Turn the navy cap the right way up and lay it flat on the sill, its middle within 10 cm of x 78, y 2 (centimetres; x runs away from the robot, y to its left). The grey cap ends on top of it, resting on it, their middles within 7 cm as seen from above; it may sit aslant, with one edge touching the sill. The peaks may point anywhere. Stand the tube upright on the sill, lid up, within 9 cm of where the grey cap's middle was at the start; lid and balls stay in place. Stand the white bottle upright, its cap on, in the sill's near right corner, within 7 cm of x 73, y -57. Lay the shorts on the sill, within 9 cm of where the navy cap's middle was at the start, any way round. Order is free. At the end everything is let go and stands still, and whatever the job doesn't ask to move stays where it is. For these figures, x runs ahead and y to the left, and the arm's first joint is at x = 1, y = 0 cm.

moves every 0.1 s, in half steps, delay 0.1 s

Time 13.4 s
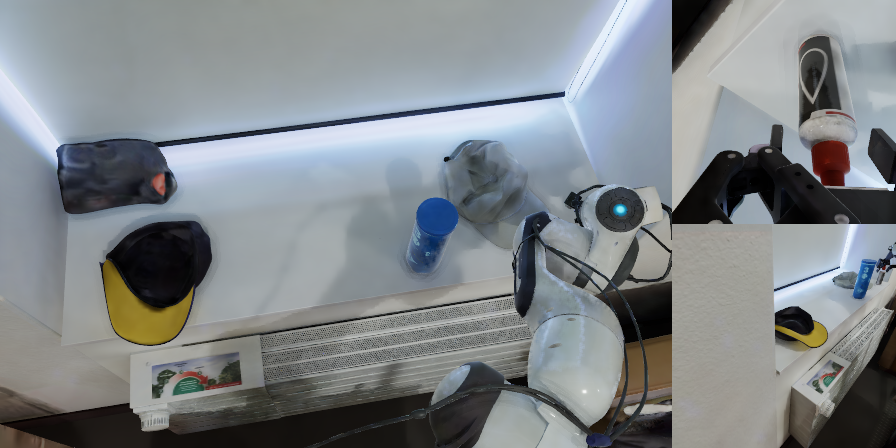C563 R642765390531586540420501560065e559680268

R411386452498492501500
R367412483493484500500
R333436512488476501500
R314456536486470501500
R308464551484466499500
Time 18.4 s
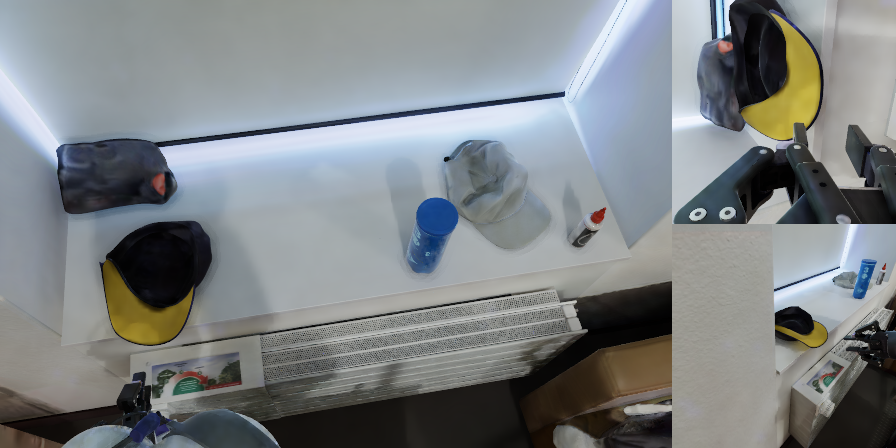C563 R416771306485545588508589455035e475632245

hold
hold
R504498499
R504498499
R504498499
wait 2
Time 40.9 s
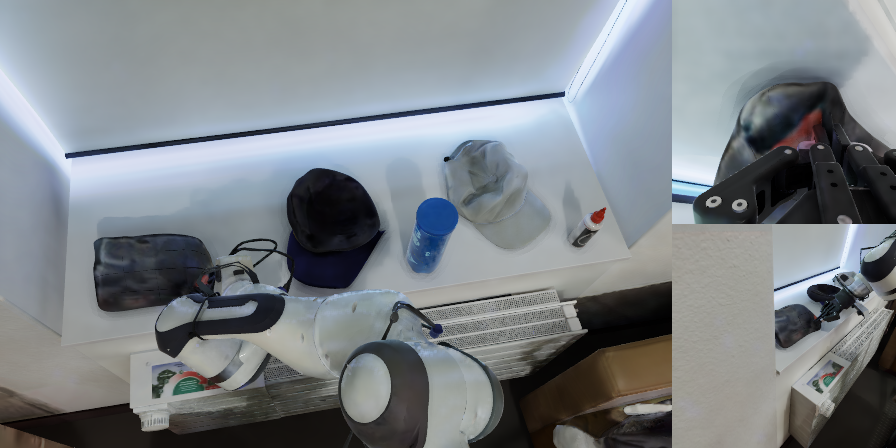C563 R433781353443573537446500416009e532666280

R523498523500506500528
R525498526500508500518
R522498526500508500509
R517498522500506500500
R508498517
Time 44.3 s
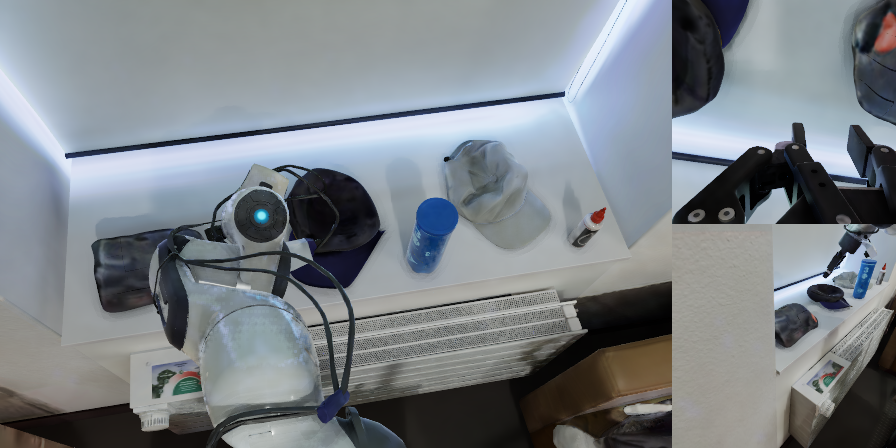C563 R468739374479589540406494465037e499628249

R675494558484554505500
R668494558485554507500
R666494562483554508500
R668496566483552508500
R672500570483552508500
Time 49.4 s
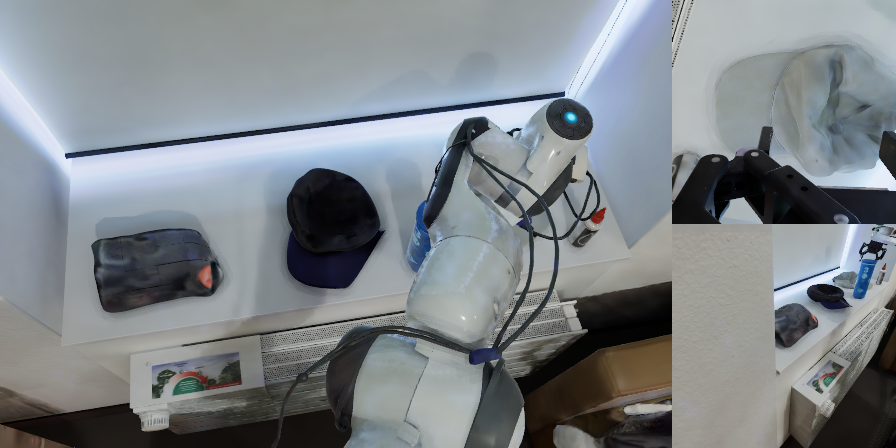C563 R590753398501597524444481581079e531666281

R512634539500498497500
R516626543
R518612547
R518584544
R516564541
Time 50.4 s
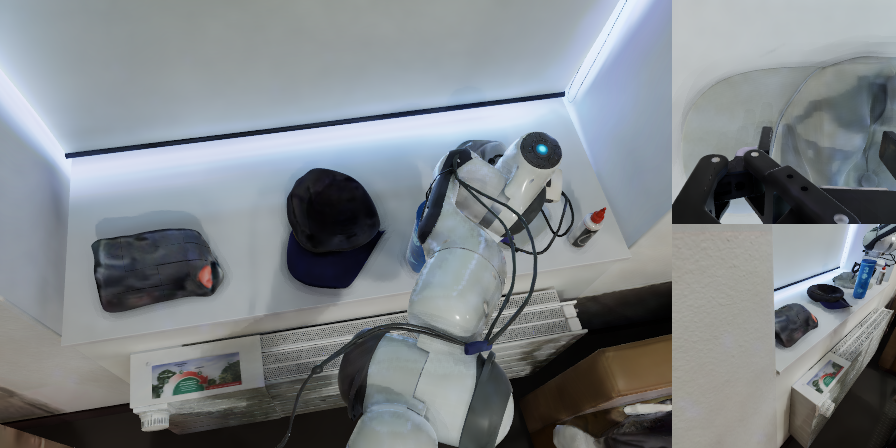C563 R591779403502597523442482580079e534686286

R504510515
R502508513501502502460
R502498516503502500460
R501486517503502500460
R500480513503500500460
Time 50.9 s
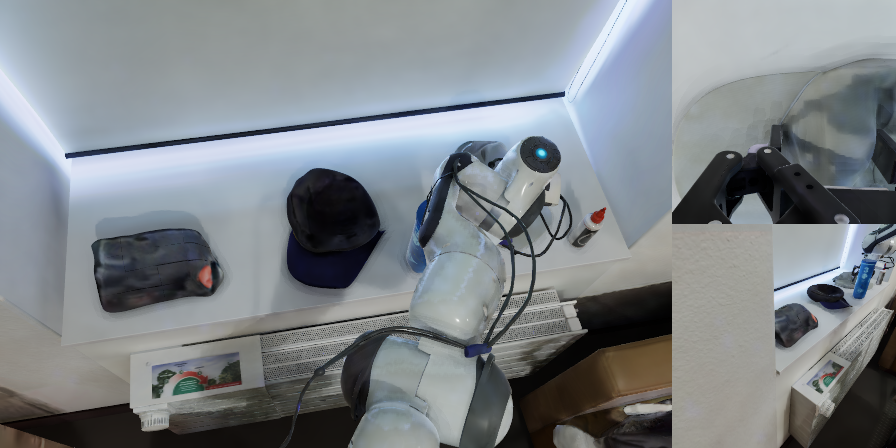C563 R592782404502597523443482580060e535689286

R499486508502500499460
R497498502502500499460
R498498501502500499460
R498496501502500499460
hold
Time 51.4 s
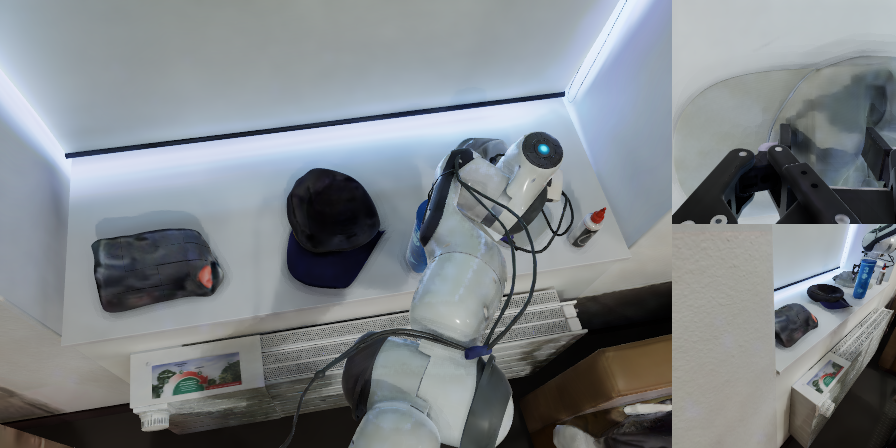C563 R592780405501597524443481580055e535690286

hold
hold
hold
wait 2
R499498496
R499498496
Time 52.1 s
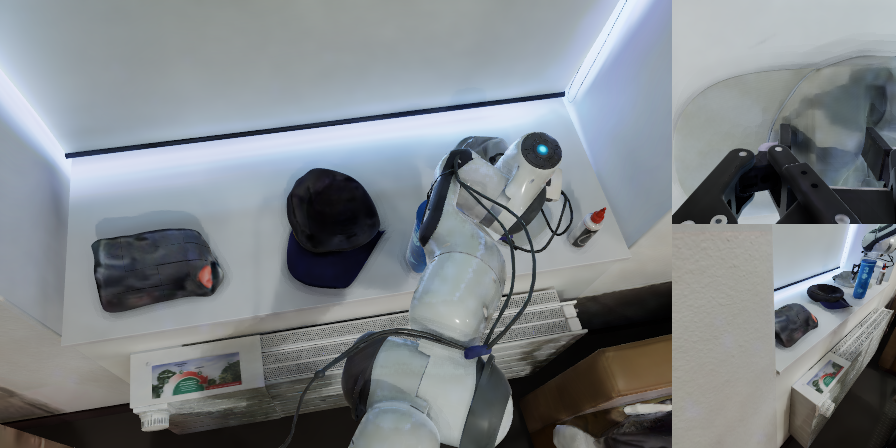C563 R592780406502597525443481580055e535690286

R499498496
R499498496
R499498496
R499498496
hold
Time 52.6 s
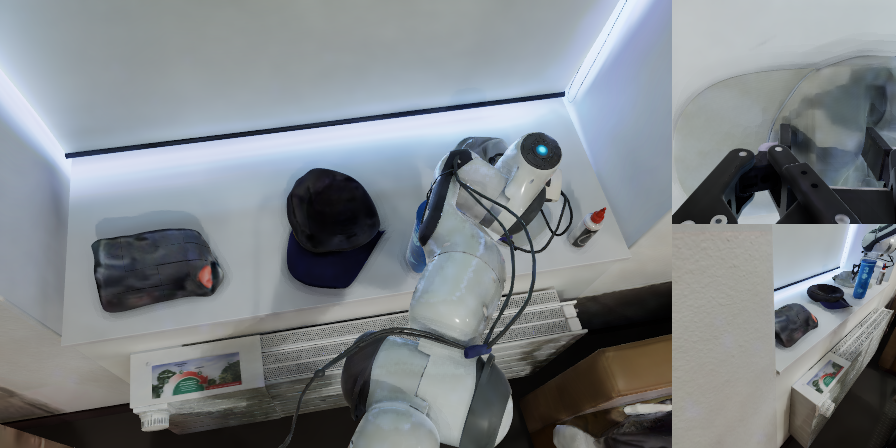C563 R592780405502597525443481580055e535689286

hold
hold
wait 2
R501486502
R501472502
R500434497
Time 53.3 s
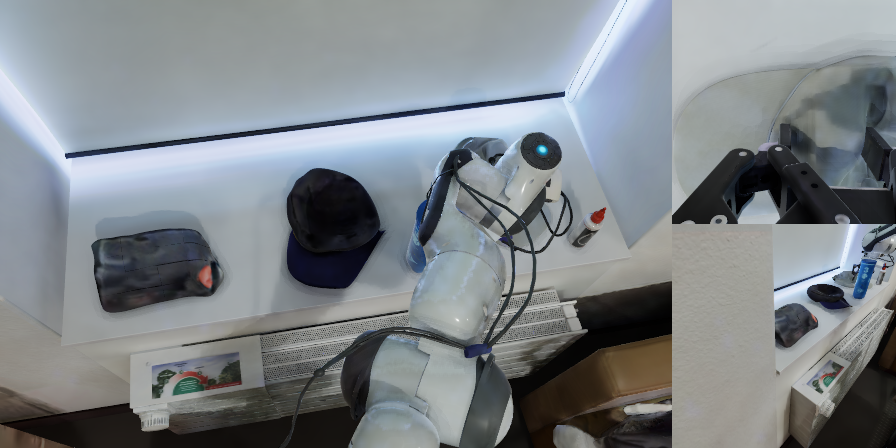C563 R592779405502597525443481580055e534687286

R497402492
R485362474496502501490
R473336455494506502490
R463320435494508502490
R455314421494510502490
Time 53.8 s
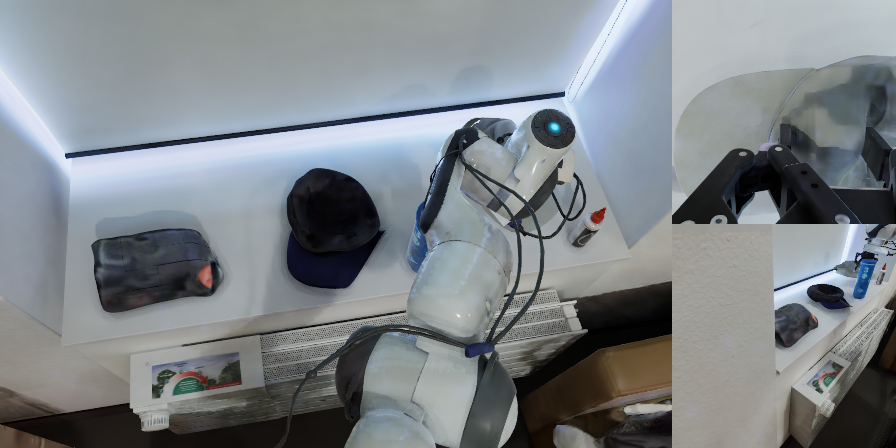C563 R591756405503596527444480580055e531673282

R443324415494514502490
R433336412492516503490
R410366425493520500490
R393388438493524500490
R366424459493530498490
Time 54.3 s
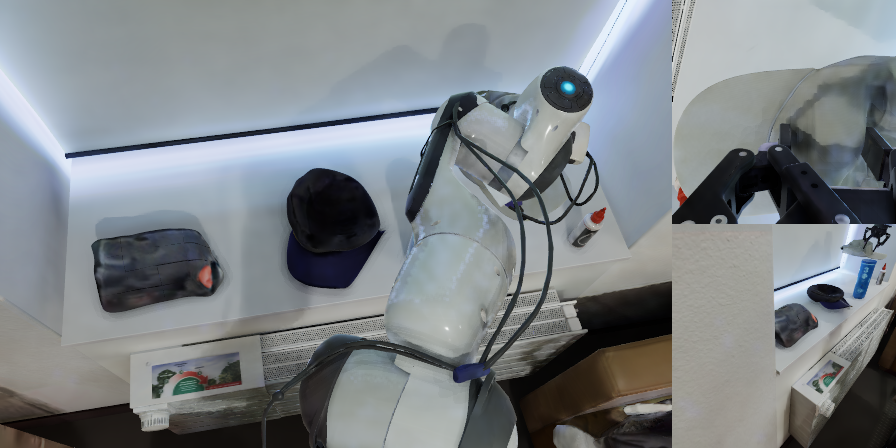C563 R579725394503596526453478585055e521648271

R347448474493534498490
R328472488495538496490
R320484499496540495490
R320490509498542494490
R323490515500544493490
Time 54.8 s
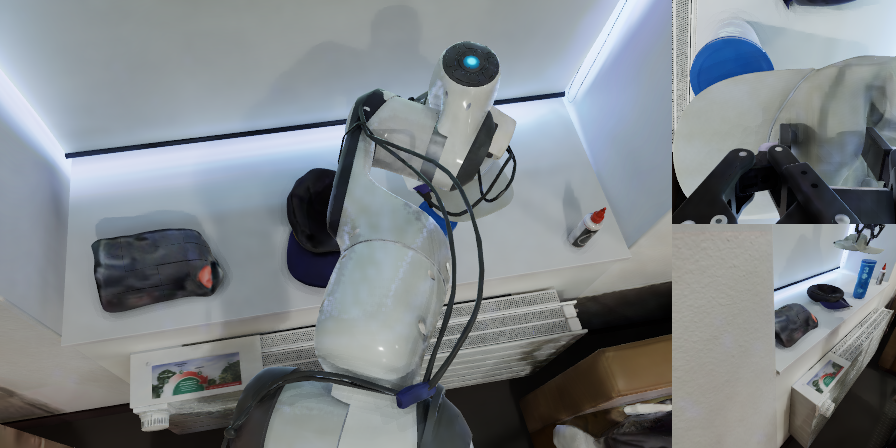C563 R545718392507598521473481594055e507638264

R335500518504546492490
R347510516506546491490
R364534510508544491490
R379554509511544492490
R396582506516544491490
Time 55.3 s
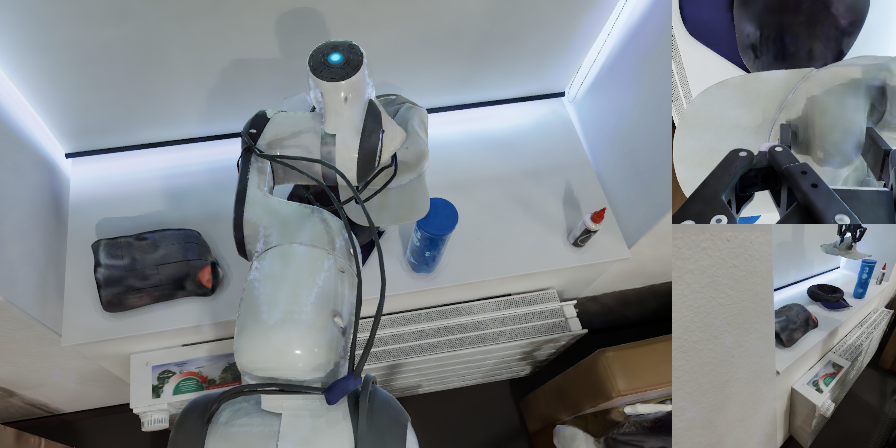C563 R512723391513597519499481598055e495637262

R408604505519544488490
R416622506520544487490
R416632506522542486490
R427624510522536486490
R437614516520532487490
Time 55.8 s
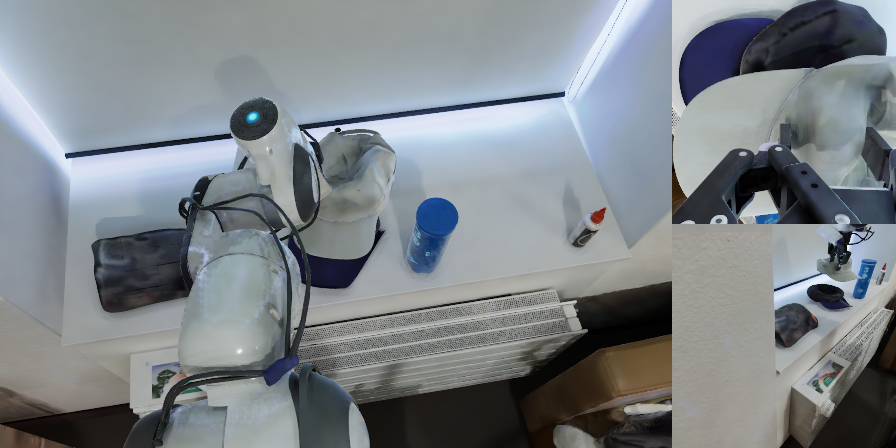C563 R493746387522595522525472593055e485640262

R463590523517520489490
R483570531514512492490
R499550536510504493490
R505538536508502494490
R502524536508500494490
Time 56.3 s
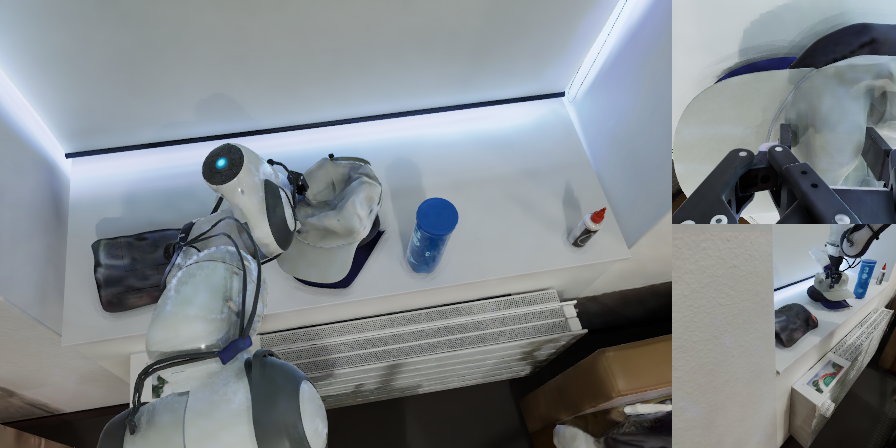C563 R489761385526593524533468589055e477646265

R497518535506500495490
R497510535506498495490
R495504534506498495490
R494502535508498497490
R494500535508498497490
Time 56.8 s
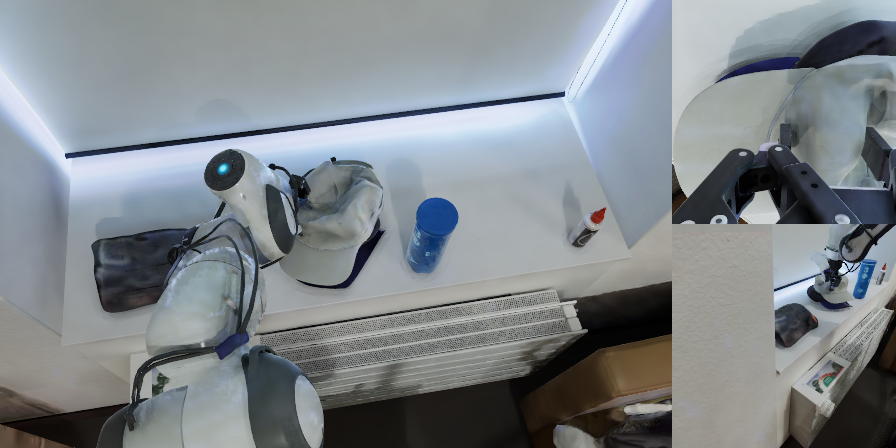C563 R489763385527593524533468589055e477647267

R495500534506498495514
R497502532505500496511
R497502530505500496511
R498502527503500498505
R499502518
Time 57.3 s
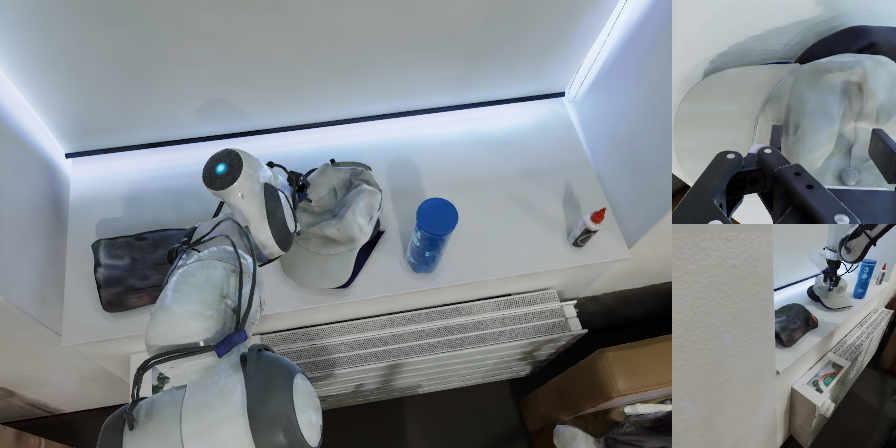C563 R488763388528592527532465588066e476648267

R500502510
R500502503
hold
R498500497
R498498494
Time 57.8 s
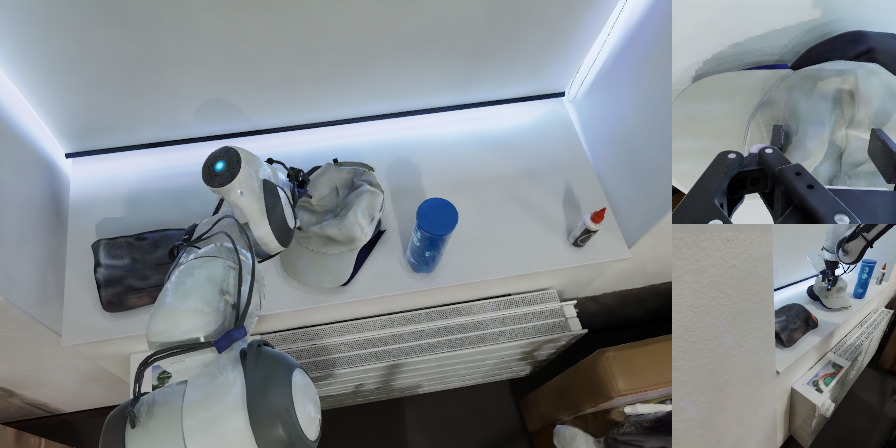C563 R489764390528592527532464588065e476650269

R498498494
R498498494
R498498494
R499498496
R501498494
R501498494
R501498494
R499496496
R499496496
R499496496
R500496497
R500498497
hold
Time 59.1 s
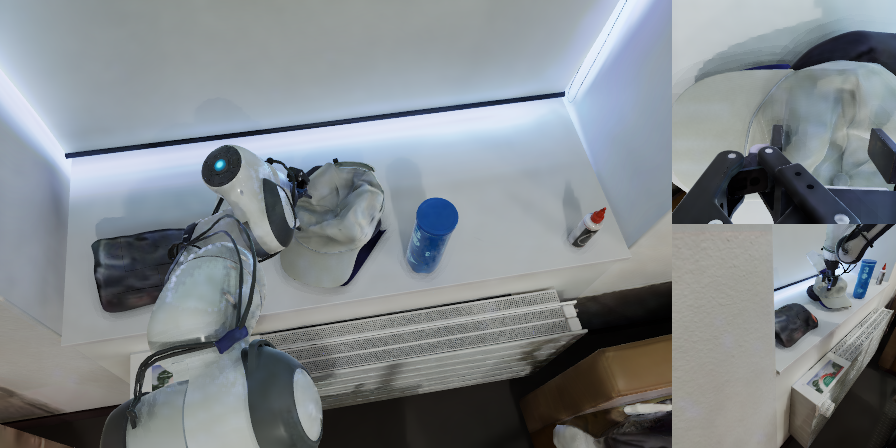C563 R488763390528592527532465588065e476649269

hold
hold
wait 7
R495484496
R490470493
R483434481500496497500
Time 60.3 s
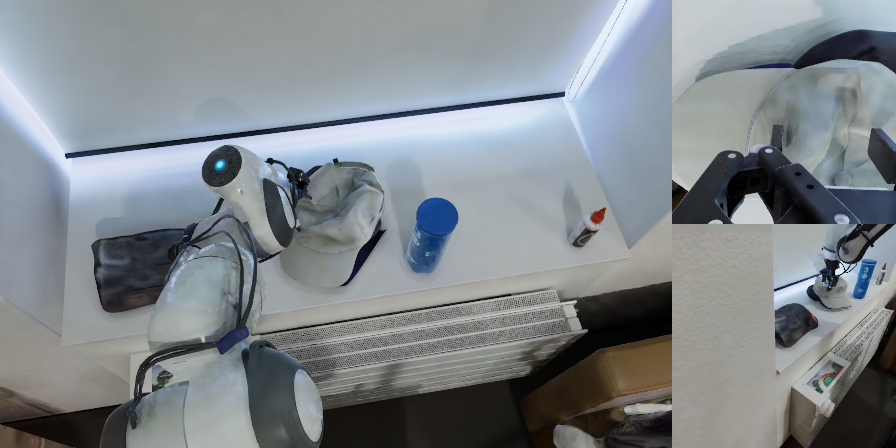C563 R488762390528592527532465588065e477648267

R477404467
R510386454495484486505
R546378445490474477505
R600388439483458465510
R634398438478448459506
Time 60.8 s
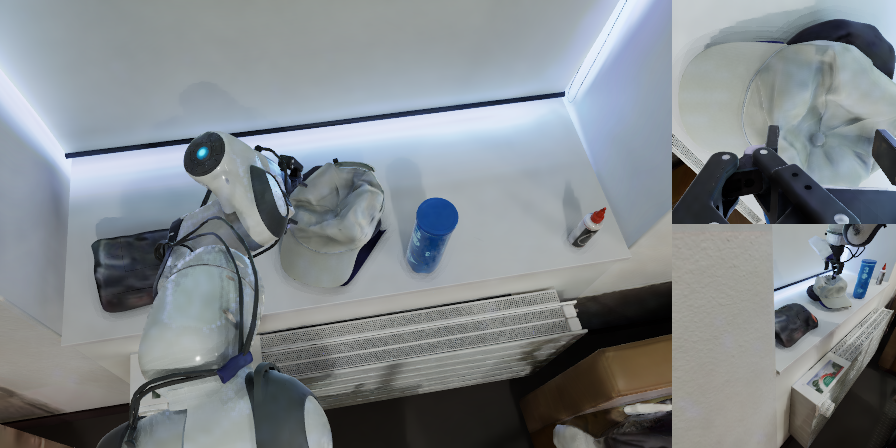C563 R491743385533590528518465592071e481639259

R653408436475442454512
R656410437475438454507
R652420435474436452510
R648428433474436452500
R628460430476440458505
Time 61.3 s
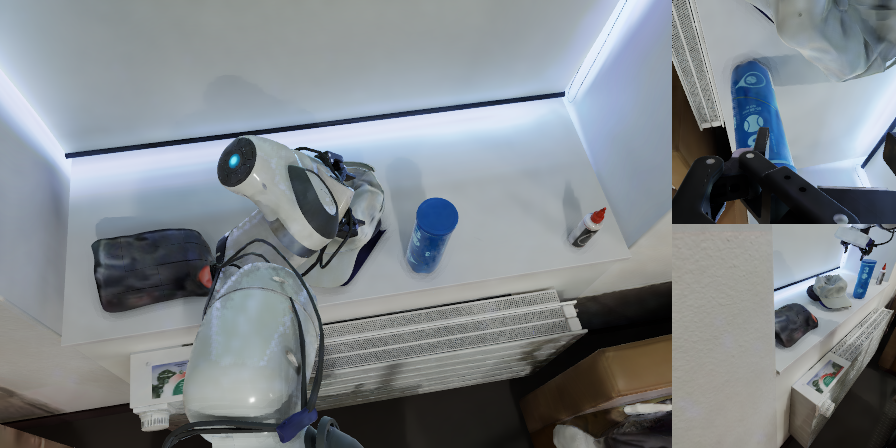C563 R522726375550581530473482594087e492628247

R610486434478444464500
R576506447483456475500
R551512461488466481500
R525508481494478489500
R512500496498488494500
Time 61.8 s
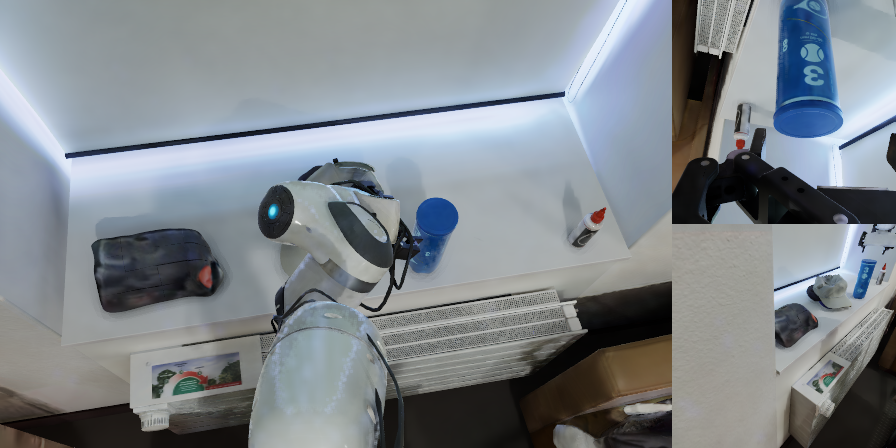C563 R538726365556575535447500585087e501623238

R506496505499494498500
R506494511
R507494512
R507494512
R506494511
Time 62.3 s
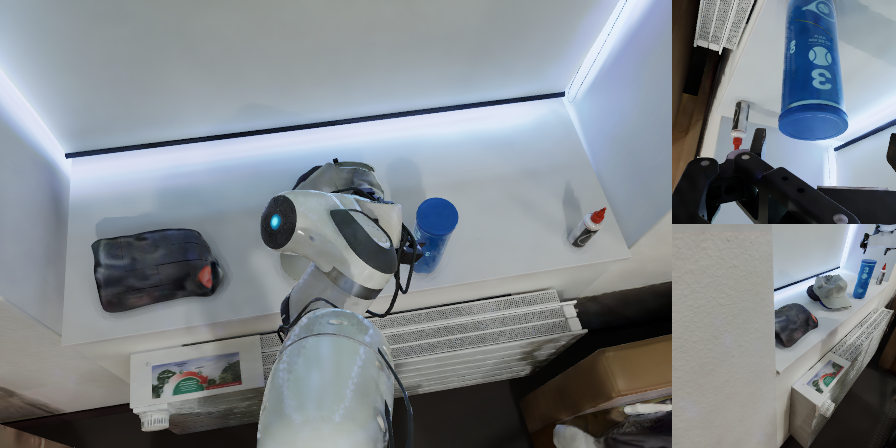C563 R538726364556575536445501584087e502623237

R506494511
R502496509
R499496508
R496500505
R498502504
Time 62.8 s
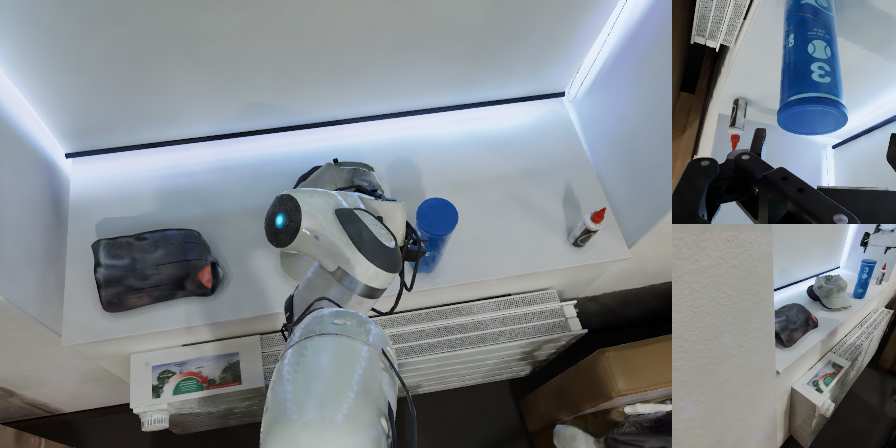C563 R539725365556574537445500583087e502623237

R500504503
R501504502
R503504500
hold
hold
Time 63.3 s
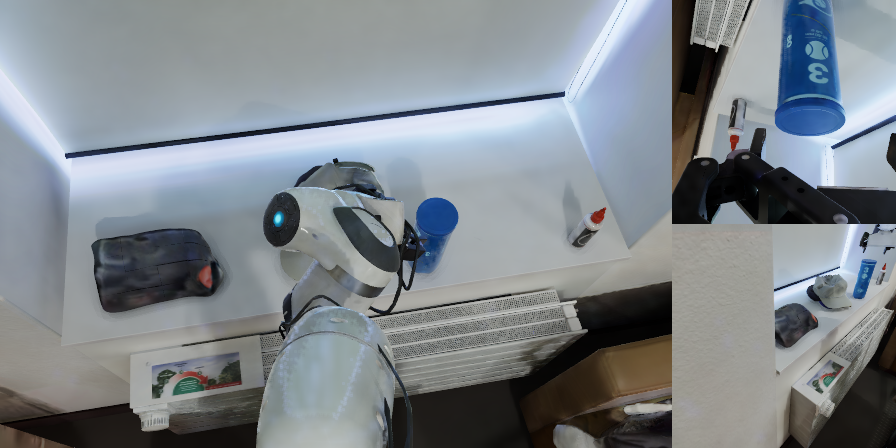C563 R539725365556575536445501583087e502623238

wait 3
R508508504
R513518508
R533540520
R547562532
R560576540
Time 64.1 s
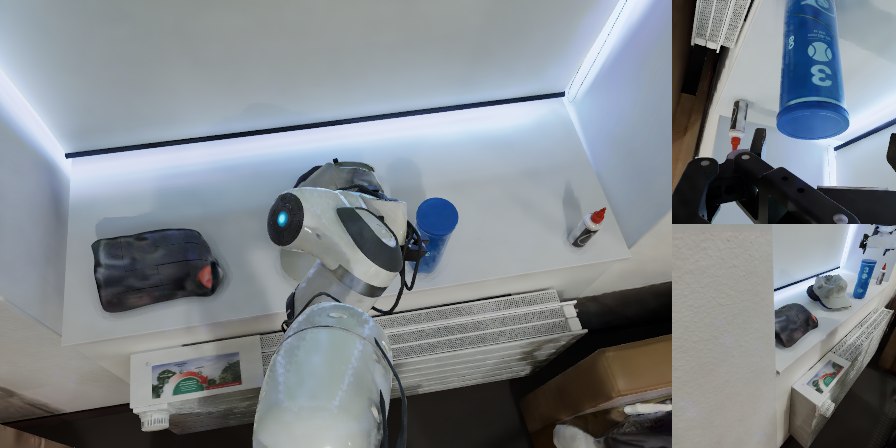C563 R541729366556575536445500584087e500625242

R567584545
R565584546
R559580548
R547568542
R535556536
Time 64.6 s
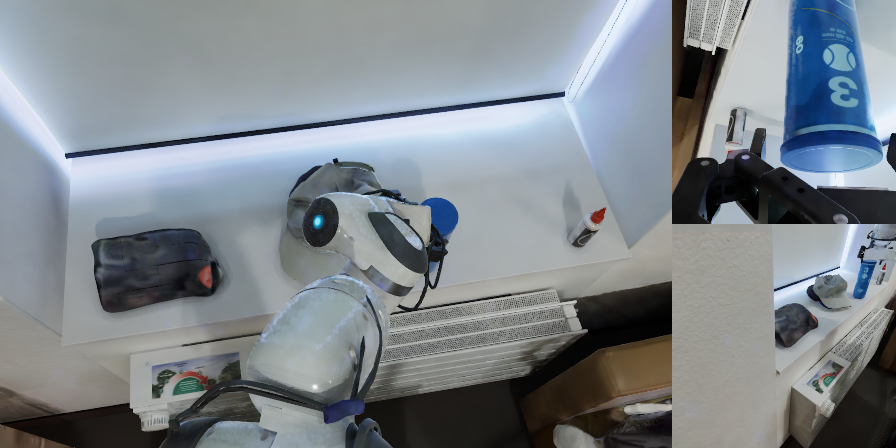C563 R553742372557574536446501584087e495632255

R522540529
R513528520
R505518514
R502512509
R501510504
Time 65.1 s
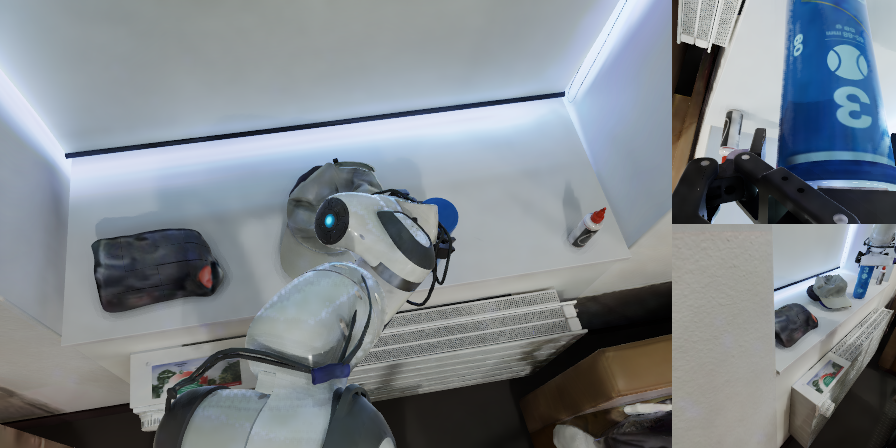C563 R556747376558573536446502584087e493637261

R500508503
R500508503
R498508501
R498508501501498504460
R500504500501498502460
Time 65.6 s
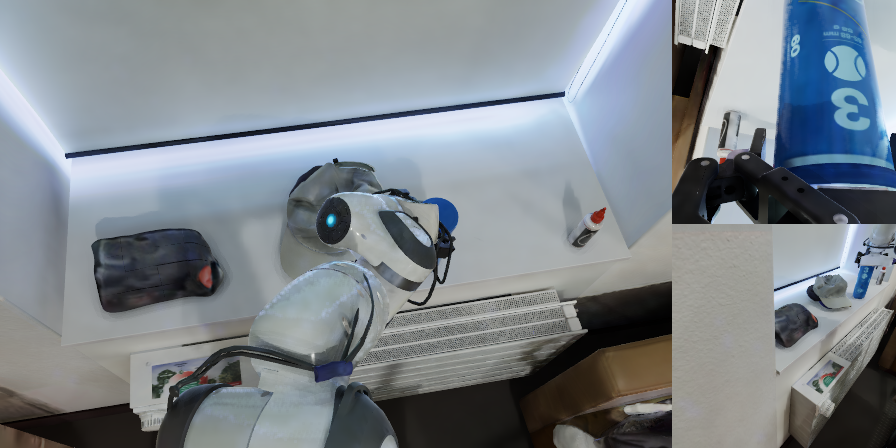C563 R556747376557574536445501584085e494637262

R499502498501498502460
R499500498500500500460
R499500498500500500460
R499500498500500500460
R499500498500500500460
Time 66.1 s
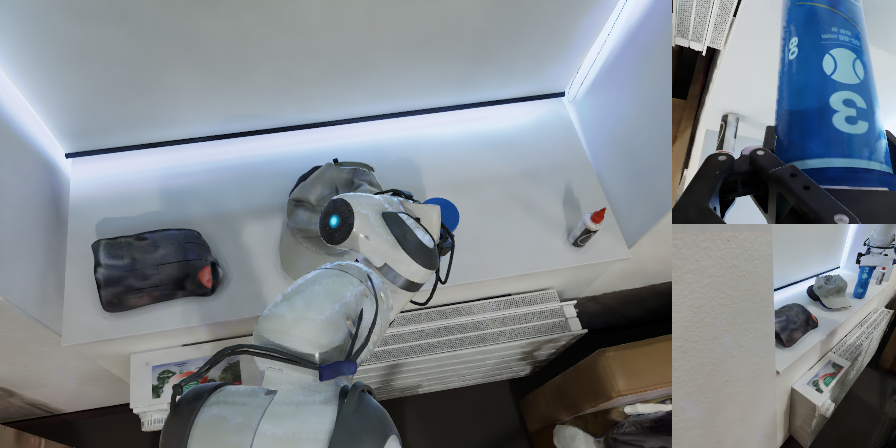C563 R556748376556574537445500584073e494637262

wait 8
R502490499
R503482500
R510460510
R520440520500498500490
R547438545500494500490
R570444565500492500490
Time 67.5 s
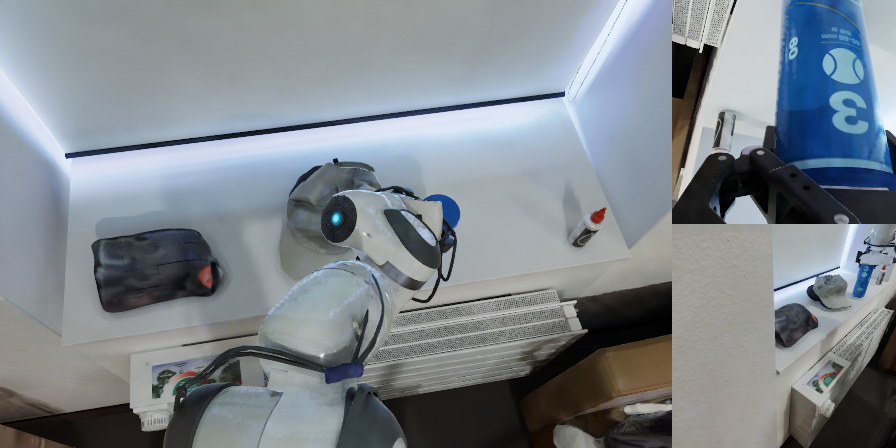C563 R557744379555575538443499582073e497637262

R589462583499490498490
R597476597499486498490
R598492609500484497490
R600502618500482497490
R598506622500482497490
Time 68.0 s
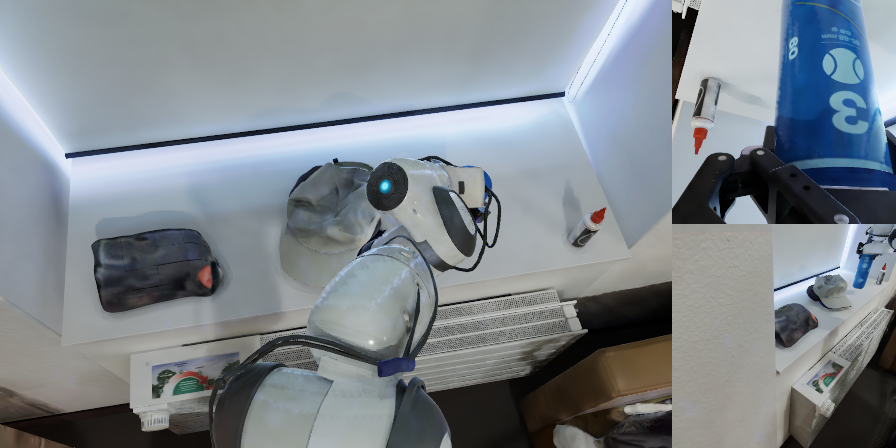C563 R574738392551575542437499578073e508642267

R597506624500482497490
R589510621502484496490
R583516613500486497490
R563534593500490497490
R544550574499494498490
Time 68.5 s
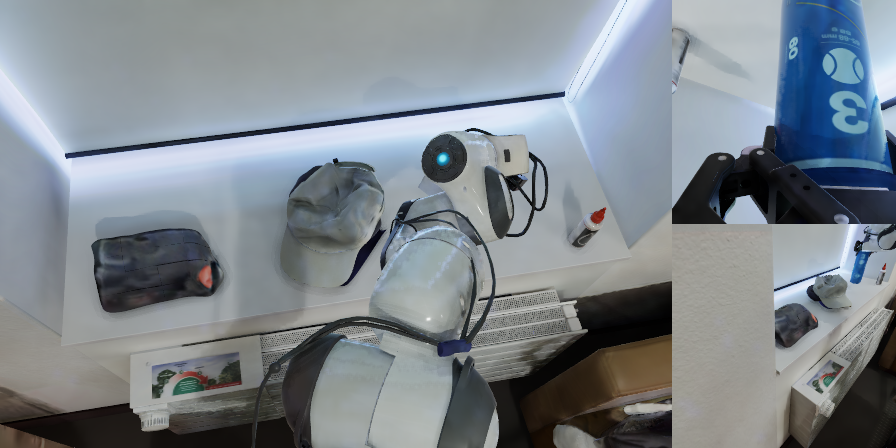C563 R590739408547575547430499572073e521654276

R523552553
R509548538
R499532528
R496520521
R497510515
